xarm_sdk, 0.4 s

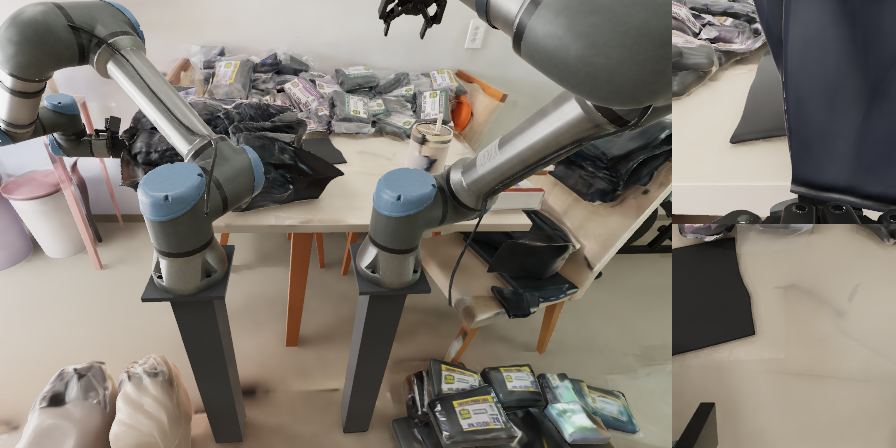R 381 -276 445, 50 1 -87, 0 -100 -2, 88. L 574 419 35, 25 -96 -13, -96 -23 -15, 1. Camera -574 0 574, 79 -12 -60, -10 -99 7
right.set_servo_cartesian([381.0, -276.2, 444.8, -179.0, -29.9, -0.6])
right.set_gripper_position(850)
left.set_servo_cartesian([574.2, 419.2, 34.6, -129.4, -78.5, -126.8])
left.set_gripper_position(5)

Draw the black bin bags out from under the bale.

right.set_servo_cartesian([426.0, -257.9, 418.0, -179.8, -25.9, 1.8])
left.set_servo_cartesian([574.2, 419.2, 39.2, -129.4, -78.8, -126.9])
left.set_gripper_position(1)
